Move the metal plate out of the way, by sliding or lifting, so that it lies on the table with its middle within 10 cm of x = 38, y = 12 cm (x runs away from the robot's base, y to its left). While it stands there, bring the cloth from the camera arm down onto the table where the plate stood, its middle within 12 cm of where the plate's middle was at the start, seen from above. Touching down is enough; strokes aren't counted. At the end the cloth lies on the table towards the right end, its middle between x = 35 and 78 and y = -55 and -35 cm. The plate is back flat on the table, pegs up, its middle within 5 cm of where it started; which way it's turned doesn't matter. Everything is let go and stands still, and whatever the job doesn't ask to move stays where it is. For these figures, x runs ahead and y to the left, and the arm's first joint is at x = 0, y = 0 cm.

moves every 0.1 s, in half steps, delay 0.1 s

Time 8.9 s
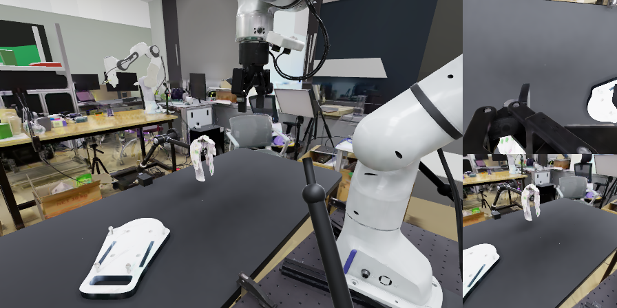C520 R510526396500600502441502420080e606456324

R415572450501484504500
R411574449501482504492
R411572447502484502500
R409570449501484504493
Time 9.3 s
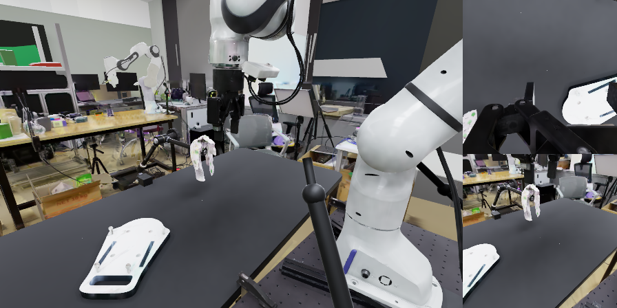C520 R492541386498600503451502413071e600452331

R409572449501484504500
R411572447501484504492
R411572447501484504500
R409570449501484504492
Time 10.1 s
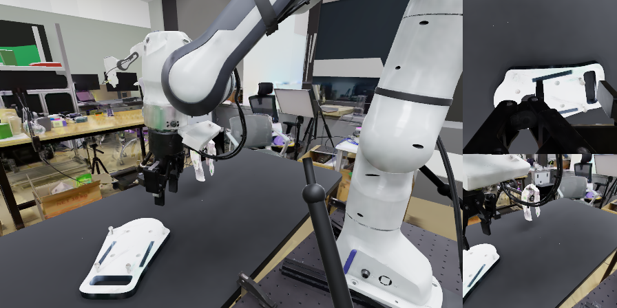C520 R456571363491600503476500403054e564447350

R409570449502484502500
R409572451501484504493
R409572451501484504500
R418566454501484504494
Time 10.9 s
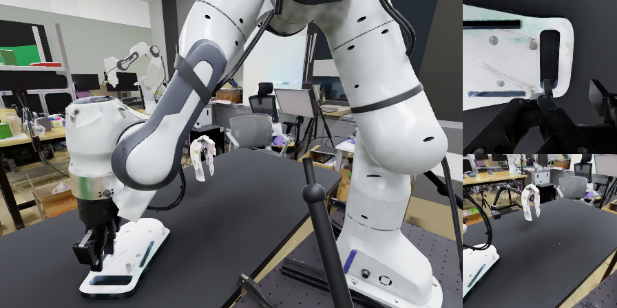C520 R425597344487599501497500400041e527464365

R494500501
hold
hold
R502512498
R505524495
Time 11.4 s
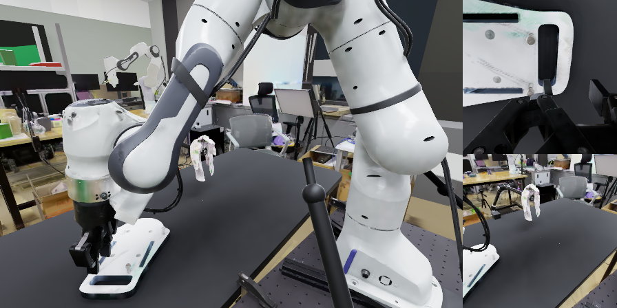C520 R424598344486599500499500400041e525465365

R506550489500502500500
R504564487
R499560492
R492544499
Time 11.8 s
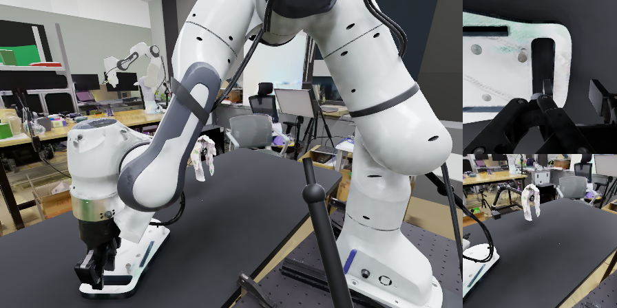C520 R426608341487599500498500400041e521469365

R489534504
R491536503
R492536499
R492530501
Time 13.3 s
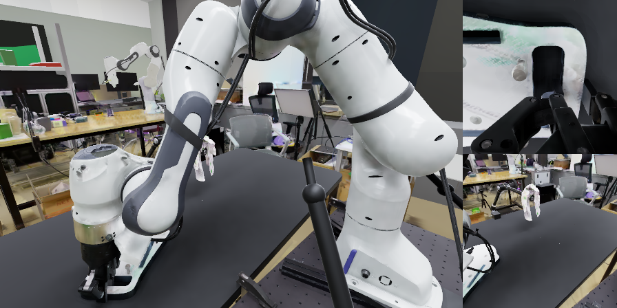C520 R424619342487599501498501400022e514476364

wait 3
R504490503
R507482505
R524482516500502502490
R538488527500504500490
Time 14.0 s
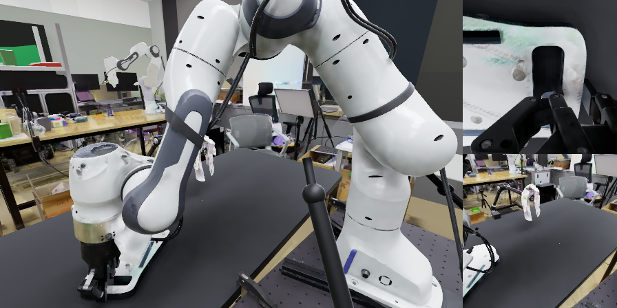C520 R425617342487599501497501400022e515475364

R560498542500508500490
R571500550500510500490
R578496553500510500490
R581494552500512500490
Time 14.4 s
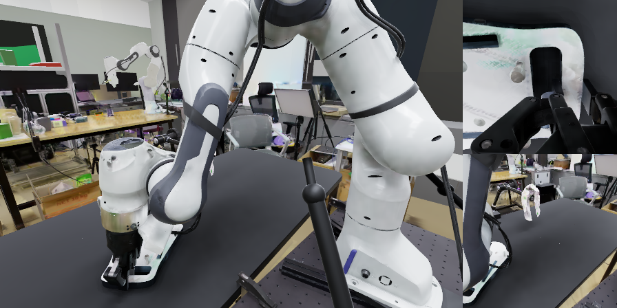C520 R436617349487599501492500400022e520470366

R577494551502512500490
R577496551502510502490
R577498551500510502490
R578496553500510502490
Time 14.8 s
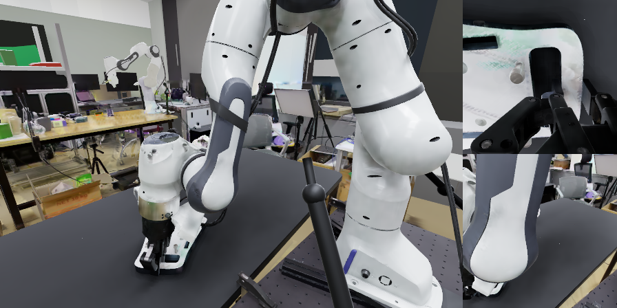C520 R451617359487599503484501401022e527464367

R578496553500510500490
R579496551502510500490
R568498544502508500490
R561502538
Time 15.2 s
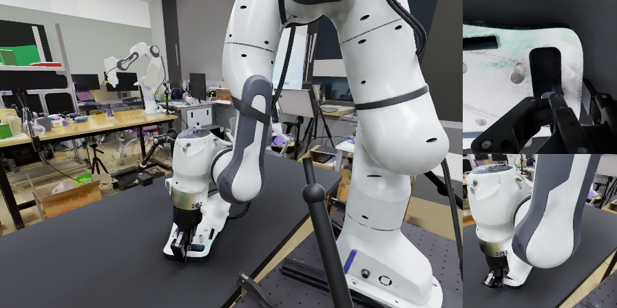C520 R467617369487599504478501403022e533460368

R540502527
R527502519
R514500510500502502518
R507500507500502502518
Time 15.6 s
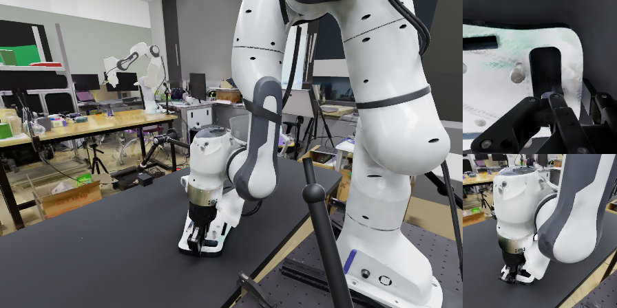C520 R474618373487599504477501403022e535459369

R505500505500502500518
R508502503500500498510
R506502501
R506502501
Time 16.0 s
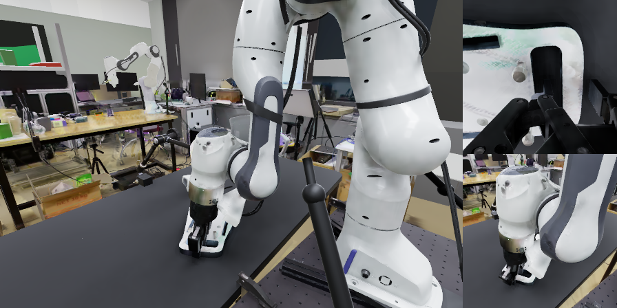C520 R474618374487599504476500403040e535458369

R506502503
R504502501
hold
hold
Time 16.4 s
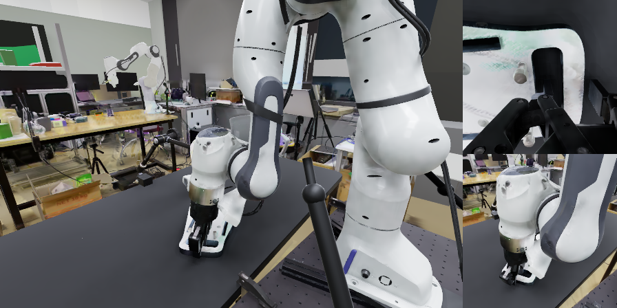C520 R475618374487599504476501403040e536458369

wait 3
R502484500
R504470499
R509436506
R511414510500504500500
R508400536500514498508
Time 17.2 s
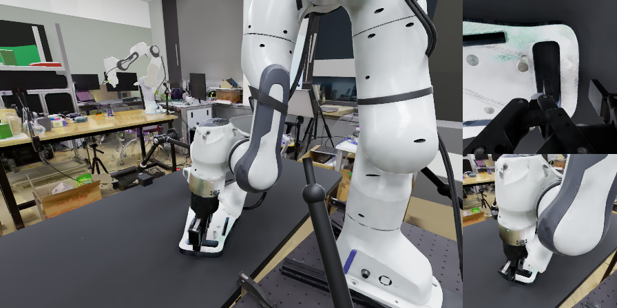C520 R475609374486599504475500403040e544454367

R502398551499520496508
R496396560497524493511e576476409
R494392564497524495506
R494396562497522495511
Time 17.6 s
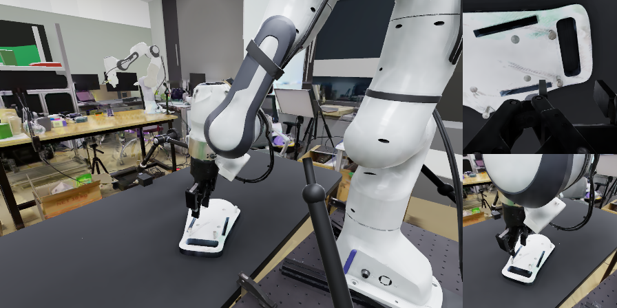C520 R475589385489599506461501408052e561447354

R496406562497522495507
R496406564497522495511
R494400562499524496506
R496404564499524496510
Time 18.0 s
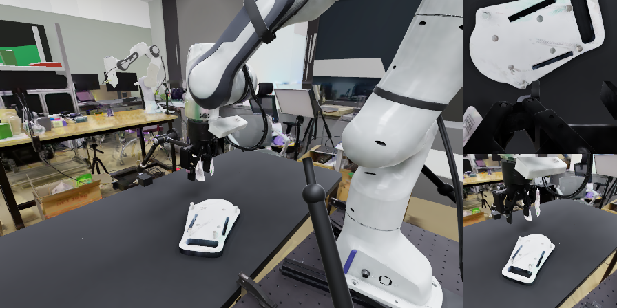C520 R474568399492600505446500416065e569446345

R495408570499522496506
R494416584497520495511
R493422592497518493505
R489436602497514493508
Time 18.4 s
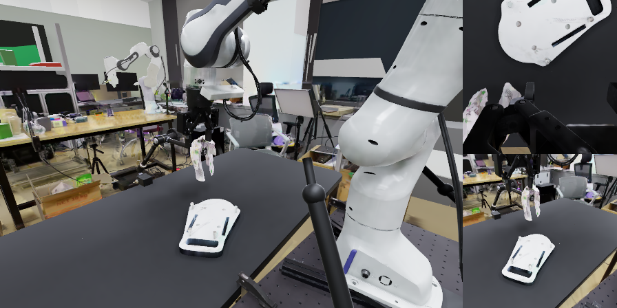C520 R473549414495600505433500426076e570446346

R488444610497512493500
R489458618497510495500
R488466622497506495500
R488480611497502495500
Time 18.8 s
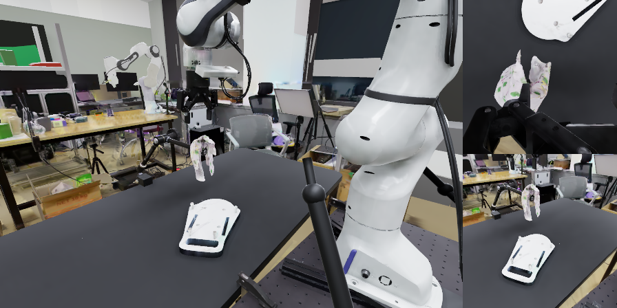C520 R471539437498600503427500431081e564447360

R488486599497502495500
R491490569
R496492548
R501496518
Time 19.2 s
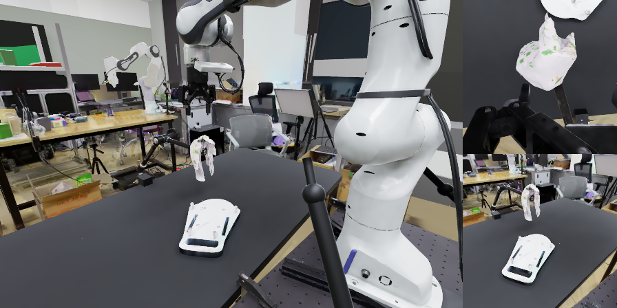C520 R469536455500600500426500432081e558450375

R501498506
hold
hold
R504518499
R509534493
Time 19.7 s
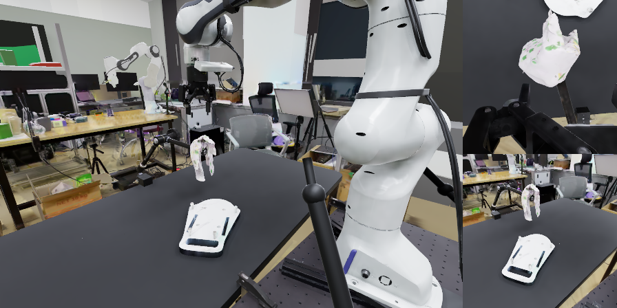C520 R469536456500600500427500432081e558451376

R514572486500502500500
R519594481500504500500
R515596484
R507582495
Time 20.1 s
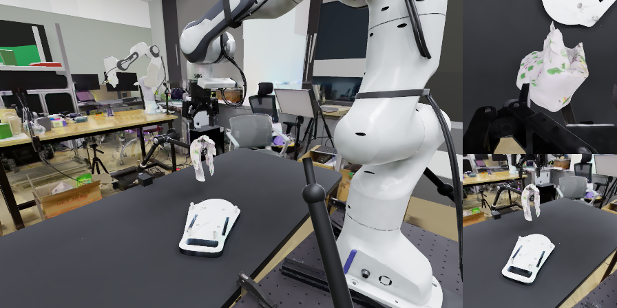C520 R472552453501600500426500433081e558451377

R501556504
R499546504
R500520502502502500460
R500502500502502500460
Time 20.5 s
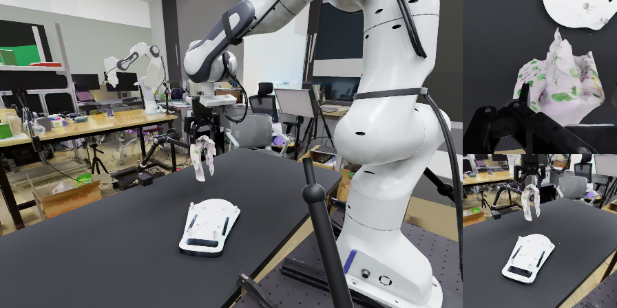C520 R472563452501600500425500433079e557452380

R500492502502500500460
R496494497500500500460
R498498498498500500460
R498498498498500500460
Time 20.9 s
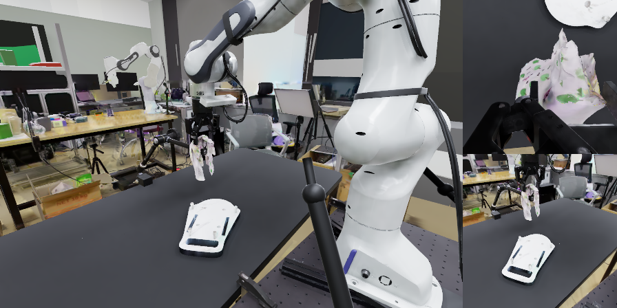C520 R472563453501600501425501434065e557452379

R498500498500500500460
hold
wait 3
R498486498
R500470498
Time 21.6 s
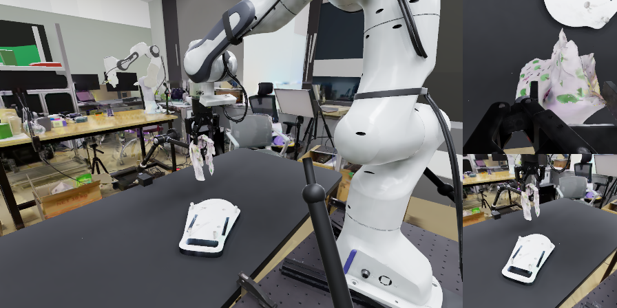C520 R472562453501600501425501434065e557452379

R503430496
R506404499
R507380497
R507374497
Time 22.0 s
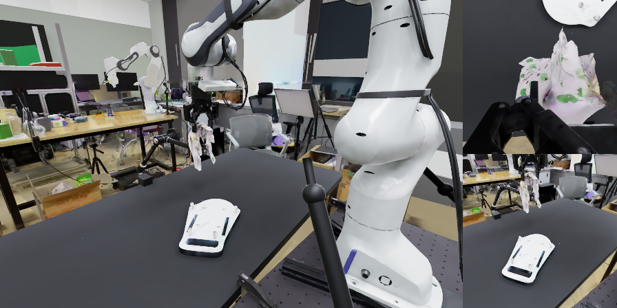C520 R472548452501600501425501434065e559450374

R507372497
R507374495
R495404479
R483430467
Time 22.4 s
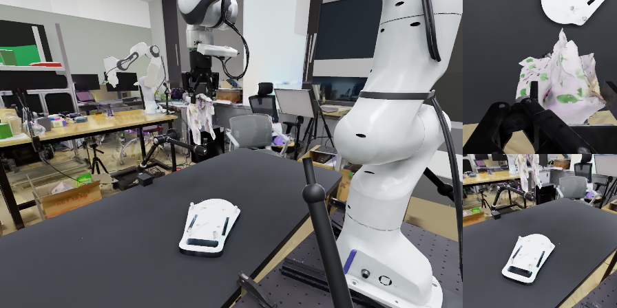C520 R473522451500600501425501434065e561448368

R465480442
R455510426
R446542410
R440550407
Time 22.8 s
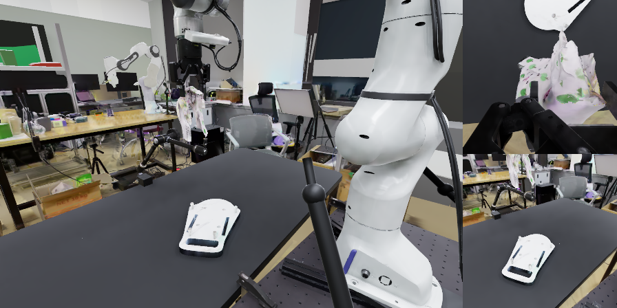C520 R464519437501600500426501433065e561448365

R440554407
R440552409
R440554411
R439554413
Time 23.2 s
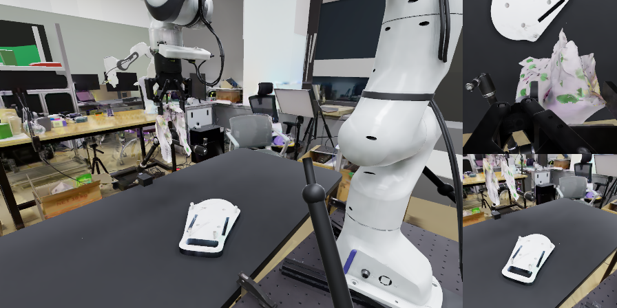C520 R451530416501600500425501433065e558448363

R438554411
R438552411
R439556415
R440560419
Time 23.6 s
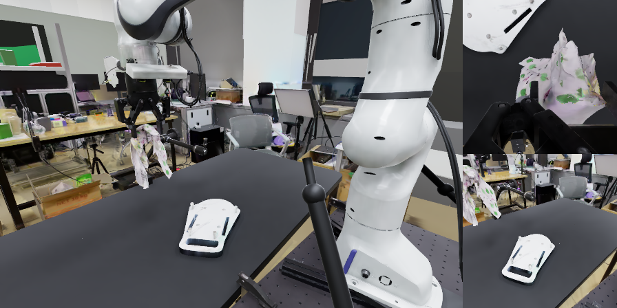C520 R438542396501600500426501433065e552450366

R445570428
R451578437
R463590455
R469596467
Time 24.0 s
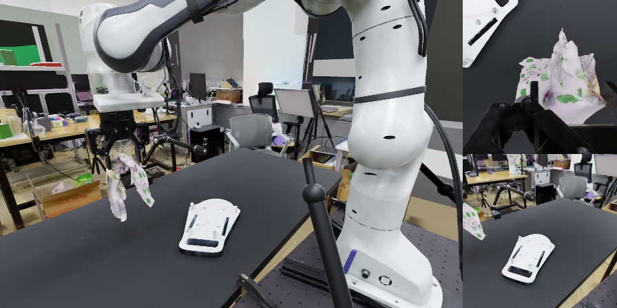C520 R428558380501600500425501433065e543455371

R479600480
R484600489
R492594501e460530510
R495592505e462530508
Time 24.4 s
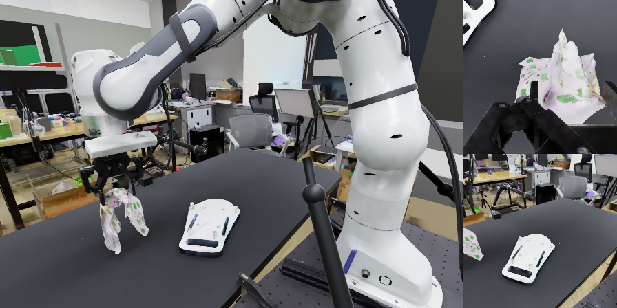C520 R424579375501600500425501433065e533462376

R497566506
R503550507
R498518512
R499500506
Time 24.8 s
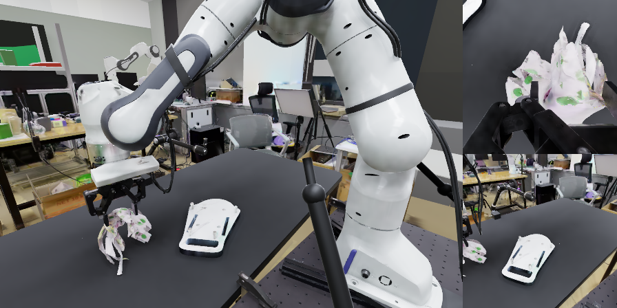C520 R424592374501600500425501433065e527467377

R499494504
R499496504
R501498506
R501498506
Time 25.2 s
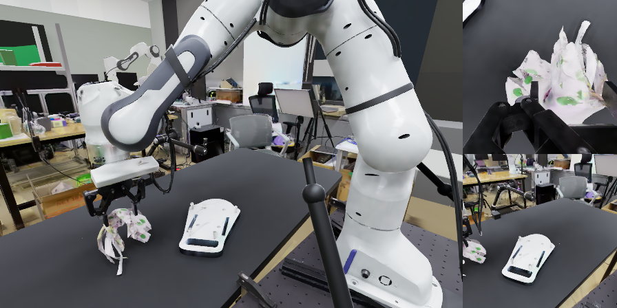C520 R424592374501600500425501433065e527467377

R501498506
hold
hold
hold
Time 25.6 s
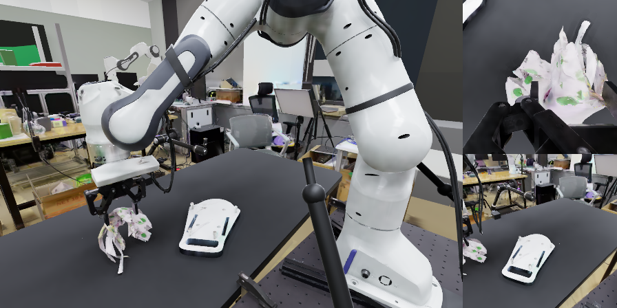C520 R424592375501600501425501434065e528466377

hold
R508486501
R514470500
R535436500
R547414498
R564396504
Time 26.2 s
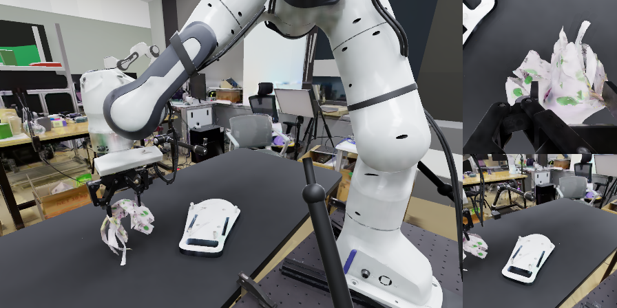C520 R428583376501600501425501434065e534461374

R574392508
R592414521
R606434534
R616468547
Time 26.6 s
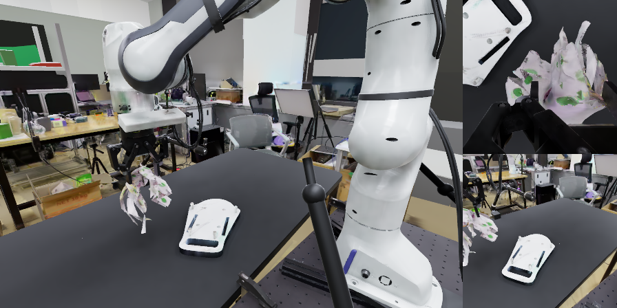C520 R444563380501600502425502434065e552450361

R617484554
R619496556
R617498556
R614498557
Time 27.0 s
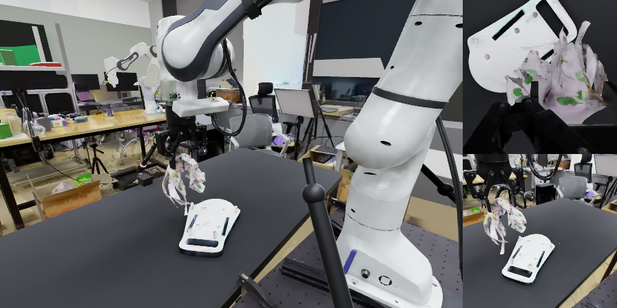C520 R469559391502600501425502434065e569446346

R614498559
R611500567
R608500570
R603502576
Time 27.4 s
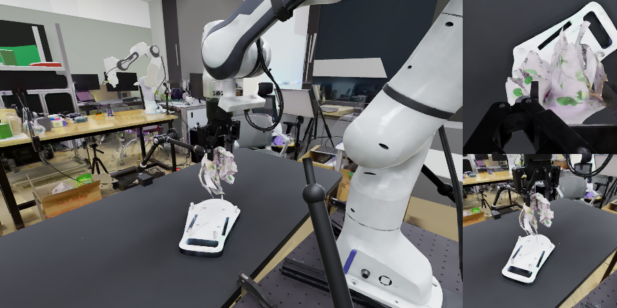C520 R492559405501600501425501434065e580447337

R602502582
R597504587
R595506590
R590508596
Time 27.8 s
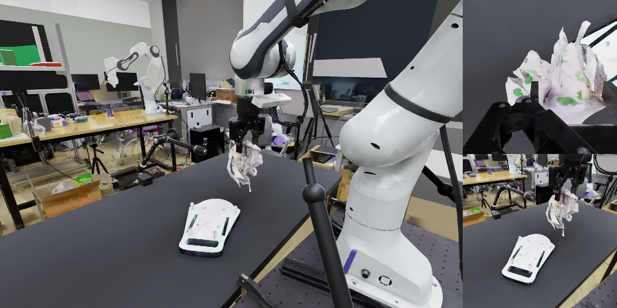C520 R514559422501600501425501434062e583447336

R585510599500500500460
R578512604498500500460
R576512606498500500460
R573512609500500500465
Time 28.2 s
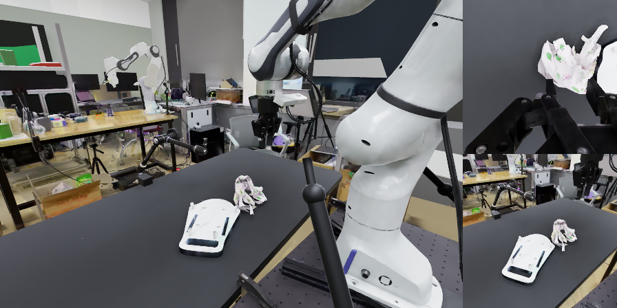C520 R532561443501600500425501434030e581446345

R575512610502498500475
R574512607500498500484
R573512609500500500493
R573512611
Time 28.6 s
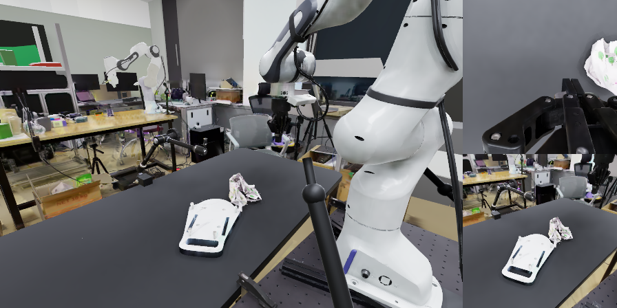C520 R546563462501600501425501434000e577445359

R573512609
R572516607
R570518607
R563534597
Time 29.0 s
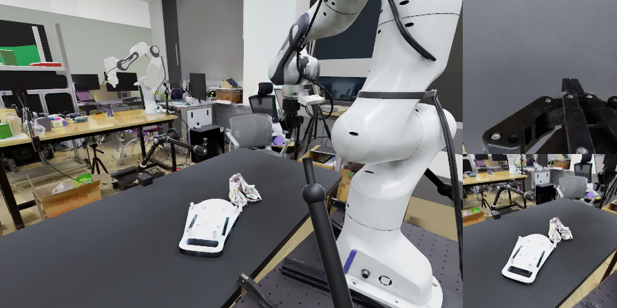C520 R563566484501600501425502434000e574448377

R558550589
R547570573
R540578567
R526586549
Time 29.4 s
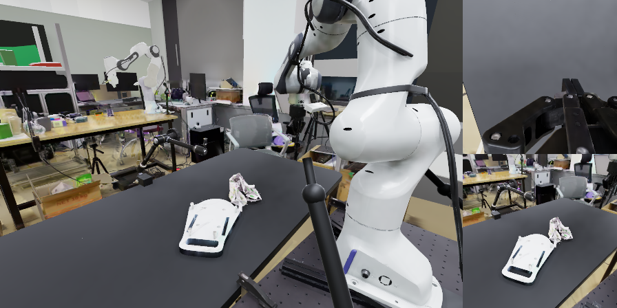C520 R577578504501600500425501434000e572458397

R520588538
R512588524
R509586522
R504566515
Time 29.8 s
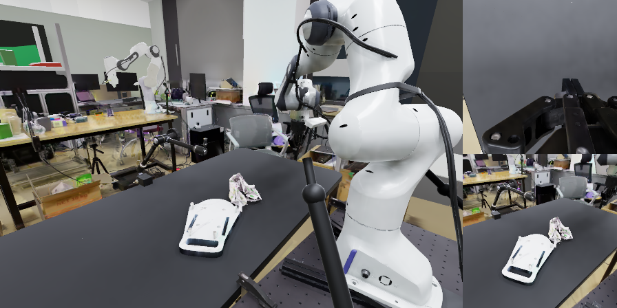C520 R581596510501600500425501434000e572467409

R502548512
R501518506500500502540
R499506504500500502540
R500502502500500502540
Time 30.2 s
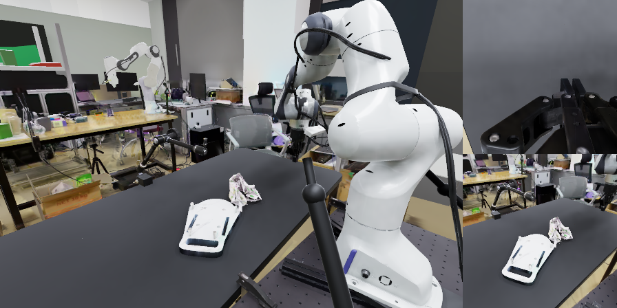C520 R582604512501600500425501434008e572472414

R498504502500500500540
R498504502500500500540
R498502502500500500540
R500502502500500500540
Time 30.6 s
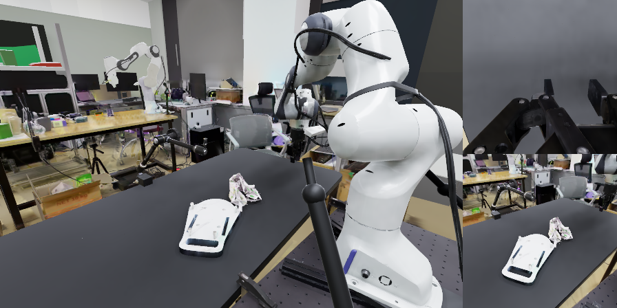C520 R582604512501600500425501433043e572472414

R500502502500500500536
R500502500500500500527
R500500500500502500518
R500500500500502500510
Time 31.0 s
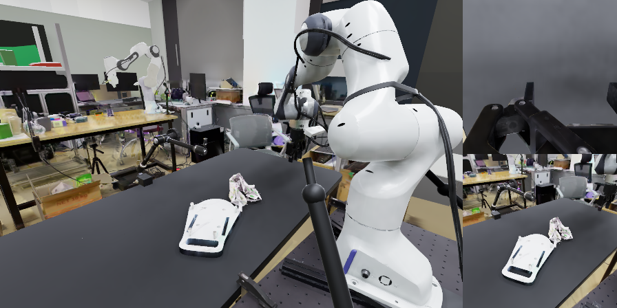C520 R582605512501600500425501434078e572473414

hold
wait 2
R500482500
R500466500
R495426493500498500500
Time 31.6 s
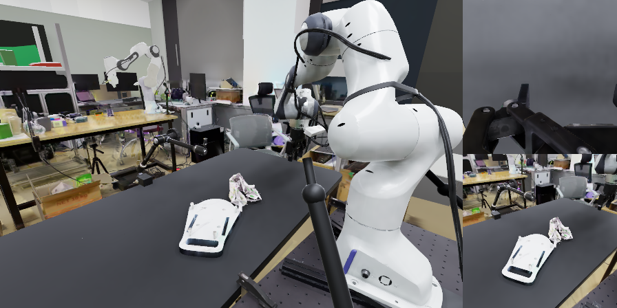C520 R582603512501600500425501434083e573471413

R494402489
R474410463500494500500
R457436440502490502500
R431480414504484503492
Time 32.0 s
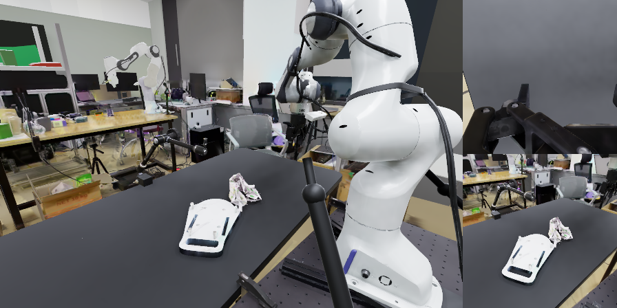C520 R578585508500600500427500431083e573463404

R420496404504480503492
R418504397504480501490
R419502402504480503495
R421502400504482503492
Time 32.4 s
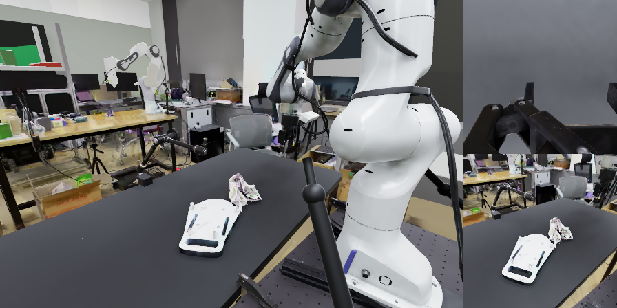C520 R561584489498600502438500422072e571454389

R421502400504482503500
R419502402504480503492
R417502399503480505495
R419502402503482505492
